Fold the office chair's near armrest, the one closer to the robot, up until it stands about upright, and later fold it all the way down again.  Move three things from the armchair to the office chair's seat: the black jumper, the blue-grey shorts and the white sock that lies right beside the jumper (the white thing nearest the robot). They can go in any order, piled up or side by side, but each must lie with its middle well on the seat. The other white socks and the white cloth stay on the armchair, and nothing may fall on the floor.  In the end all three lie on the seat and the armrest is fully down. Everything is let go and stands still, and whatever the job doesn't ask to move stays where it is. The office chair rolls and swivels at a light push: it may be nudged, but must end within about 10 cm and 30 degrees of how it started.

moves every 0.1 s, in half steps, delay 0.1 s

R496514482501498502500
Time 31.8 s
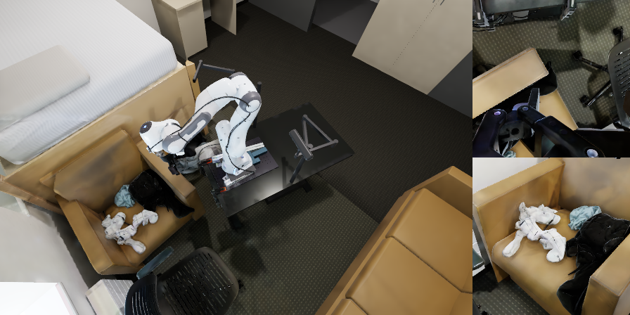C559 R417780397521597490528484405088e508683450

R491528465500496504500
R482556427499492507500
R476574408498490510500
R472584394499488512500
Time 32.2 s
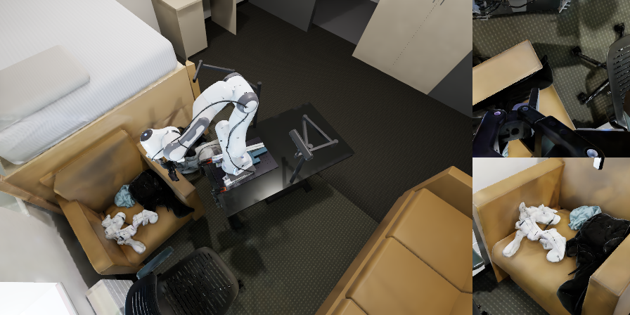C559 R415787387518598491533485407088e502682447

R470582395499488512500
R472578394499488512500
R472578394499490512500
R472580394499490512500
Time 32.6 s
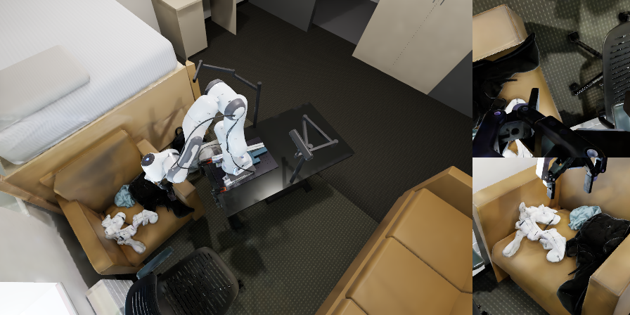C559 R409807362510599491544488411088e483682432

R470580395499488512500
R468580394499488512500
R469580393499488512500
R470580395499488512500
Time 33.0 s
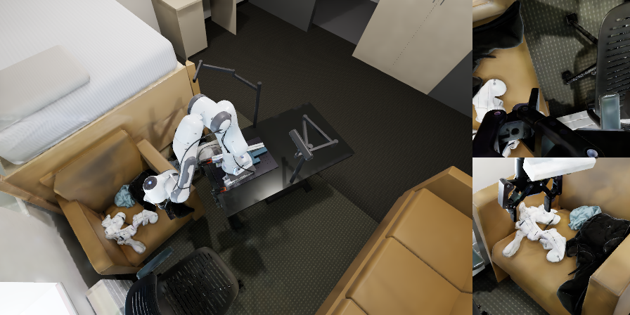C559 R404822343503600491552490415088e468687417

R470578395499490512500
R468578394499490513500
R468580394501488513500
R470576399500488511500
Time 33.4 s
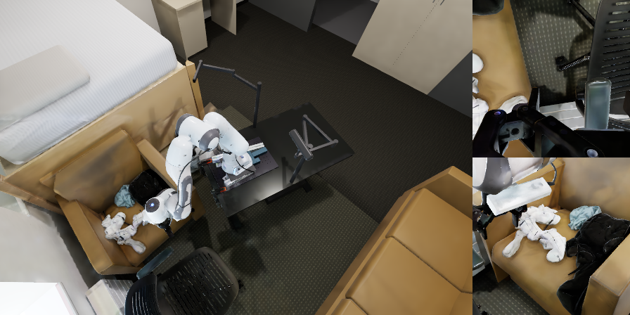C559 R399839322496599490560494420088e456700400

R470572404499490512500
R474556422499492512500
R480548432500494509500
R486530454500496504500
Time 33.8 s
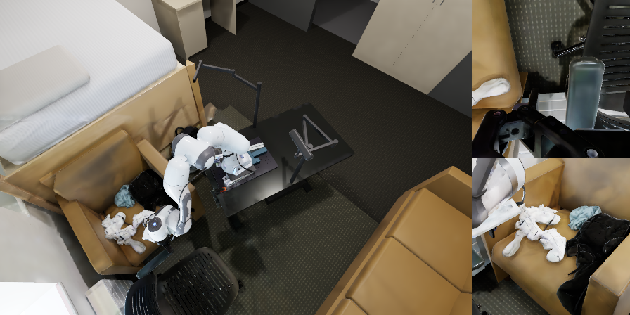C559 R394853304489599489566499425088e450715386

R485522467500496504500
R492510486
R497502493
hold
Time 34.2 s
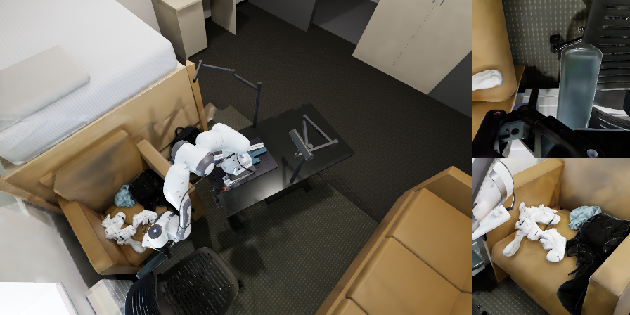C559 R393857298487599488568500426088e450721382

hold
hold
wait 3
R505520502
R510542502
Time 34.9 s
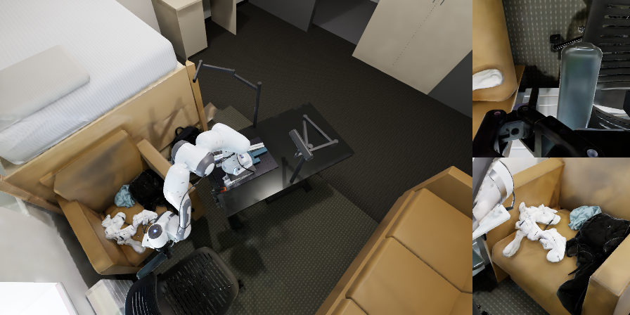C559 R392857298487598488568500426088e450722381

R513566501500502500490
R511570500500502500490
R507554497500500500489
R505540498
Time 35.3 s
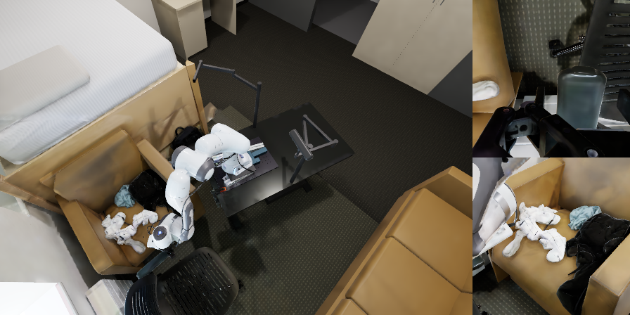C559 R395870299488599489567500426077e449728378

R502518499500500500460
R500506500500500500460
R497498499500500500460
R498498501500500500460
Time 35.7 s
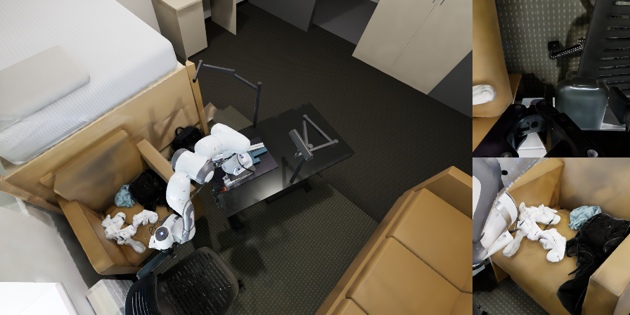C559 R396873298488599489567500426058e448731377

R502500499500500500460
R501502497500500500460
R501502497500500500460
R501502497500500500460
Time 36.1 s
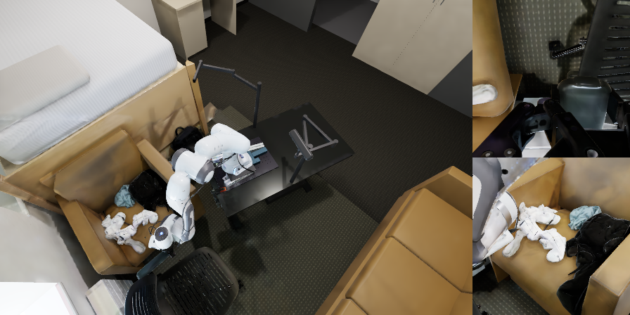C559 R396873299487599489567500426050e448731377

R501502497
R501502497
R501502497
R501502497
R500474496
R498448495
R491418489
R485408482
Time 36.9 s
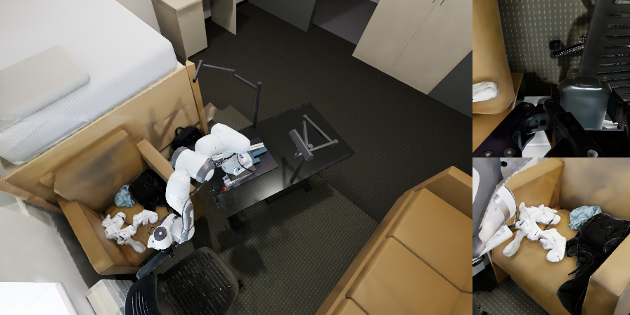C559 R395867298487599489567501426050e449727378

R478410475496500502490
R473410468
R461406458495500502490
R454406453494500505490
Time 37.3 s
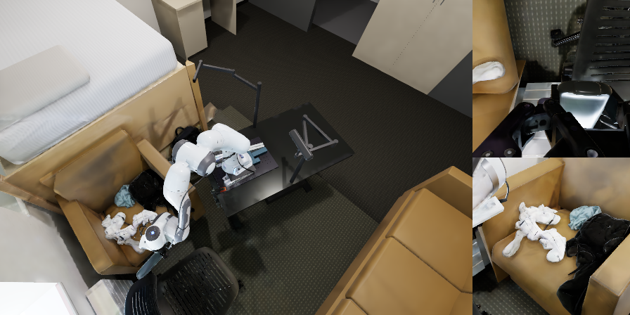C559 R390849294486598488567501426050e451719382

R444414444491500509490
R441424441491500509490
R433434434488500512490
R427440430485498516490
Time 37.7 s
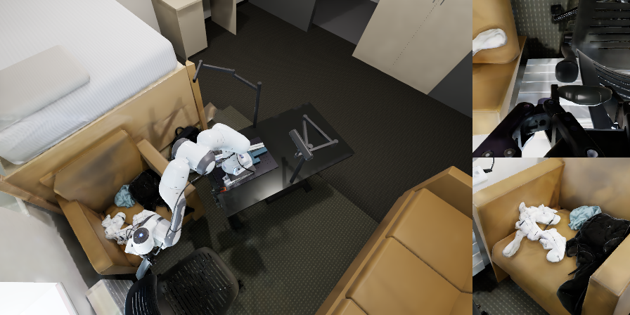C559 R376830281479596481567500425051e450720382

R427456430482498519490
R427464430480500520490
R428476434481502522490
R428482438479502522490
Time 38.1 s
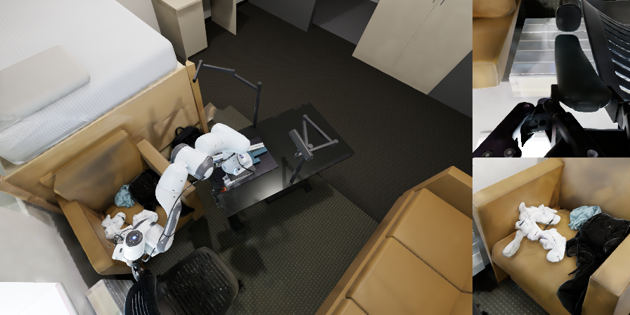C559 R364823269468590471567500426051e448727379

R437492447481500522490
R443500456481500522490
R465506481491502513490
R482508499
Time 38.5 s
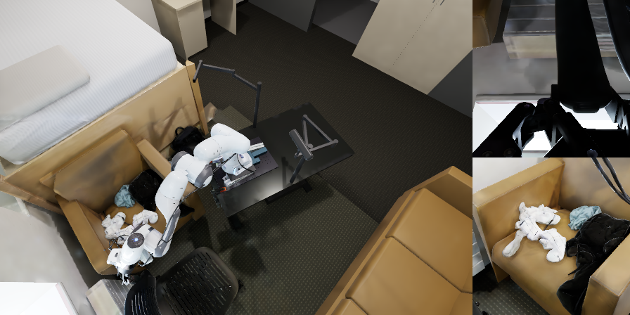C559 R353820258456580459567499426050e446738375

R495510513
R495510513
R494510511
R494510511
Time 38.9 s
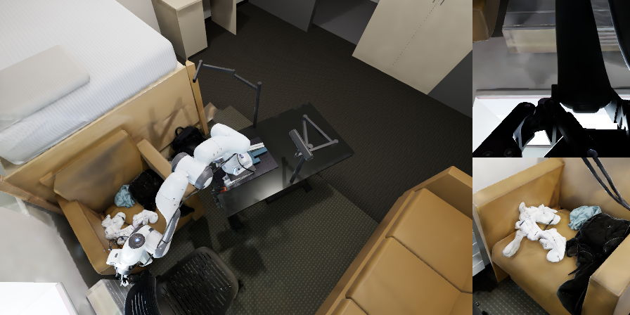C559 R352820257455579458567499426050e446739375

R494510511
R494510511
R494510511504500498526
R494510511504500498526
R494510511504500498526
R496504506500500500519
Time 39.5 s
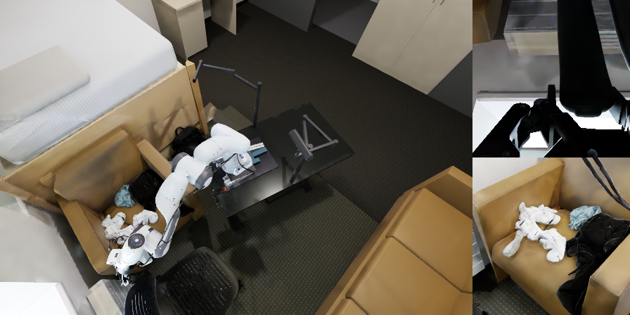C559 R352821258455580459567500426061e446740375

R500498500500500500510
hold
hold
hold
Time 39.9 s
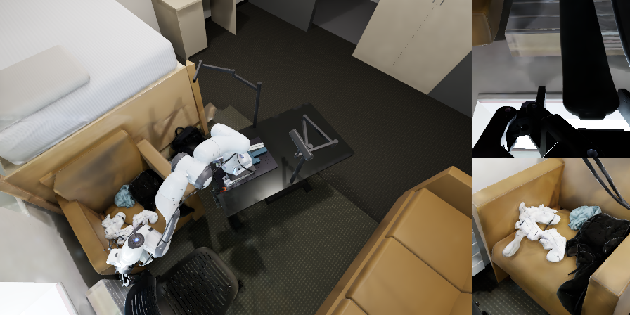C559 R352821258455580459567500426076e446740375

hold
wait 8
R516496517
R534492533
R568486568
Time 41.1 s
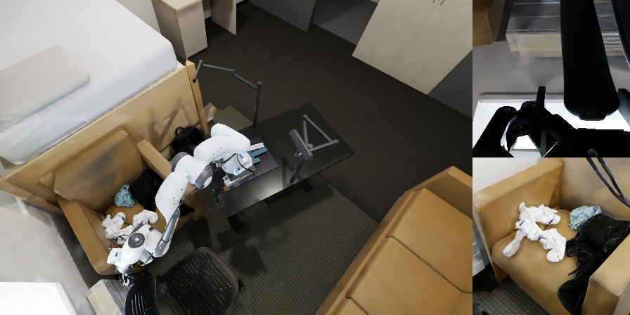C559 R353821260455580460567500426076e447736376

R587482590
R562500619500508496500
R529518632500516491500
R480536630502520490500
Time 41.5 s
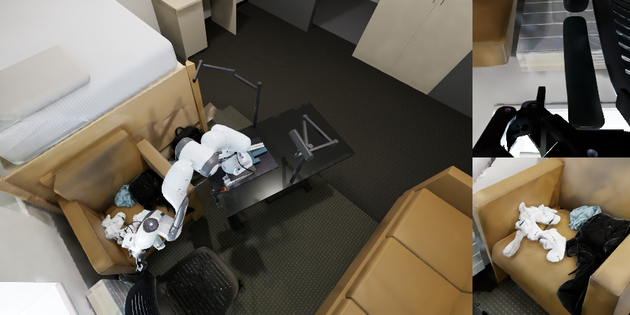C559 R366821283456582463562499422076e455715383

R467542620501520488500
R460544617501522487493
R461542618500522485493
R466544619501522487493
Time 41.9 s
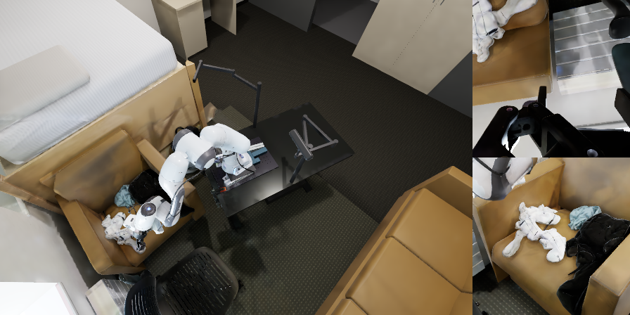C559 R358829306457586471549495413071e451711389

R464542615501520487500
R463544613501522487500
R462542616500522485500
R460542617502522486495
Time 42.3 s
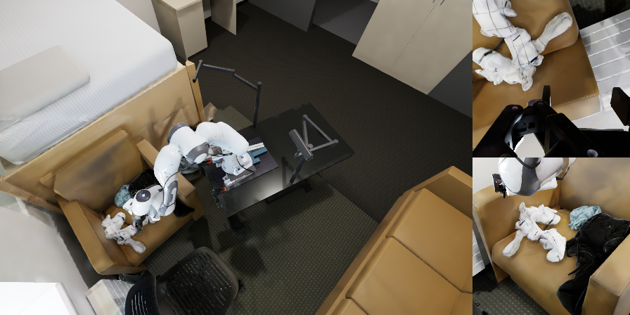C559 R348839335462590480530491405067e442711398

R461544614502520486495
R461546612502520486495
R461546612500522485500
R457544614501522487500
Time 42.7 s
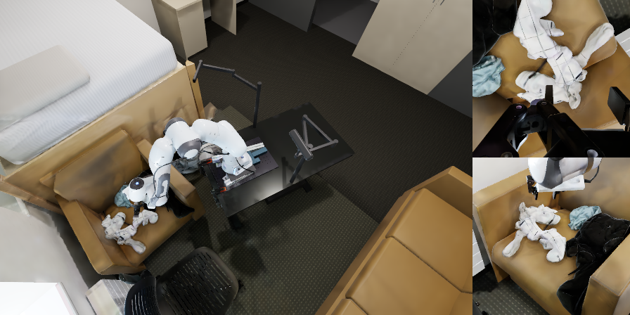C559 R341848358469594487515491401061e435713406

R458544611501522487500
R459546608501522487495
R457546609500522485495
R456556607502522484495
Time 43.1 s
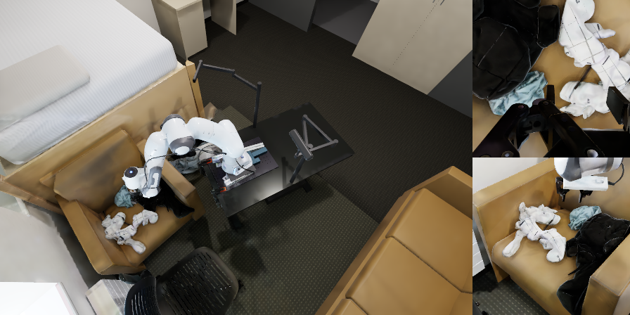C559 R332857383476597493496492400057e427719415

R456566601502522486500
R461584579500518491500
R467594563500516496500
R476586544498512496500
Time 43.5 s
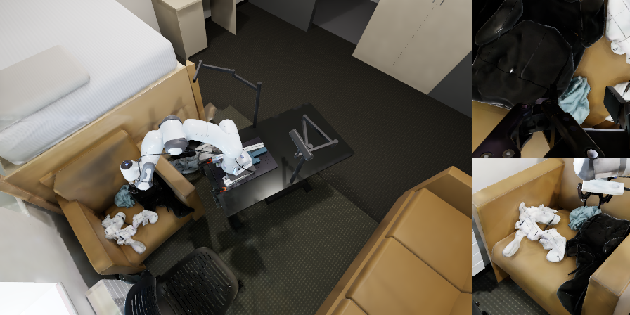C559 R324875405485599497478494403054e417732422

R476572530499510498500
R483546516499506498500
R488534512499504498500
R494514505
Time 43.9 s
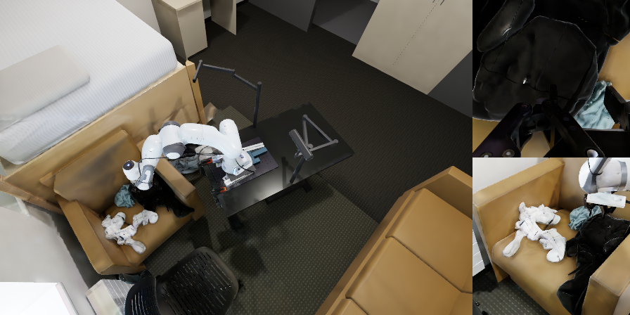C559 R320887410486599498474494404054e413743423

R496504502
hold
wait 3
R506516493
R510534489
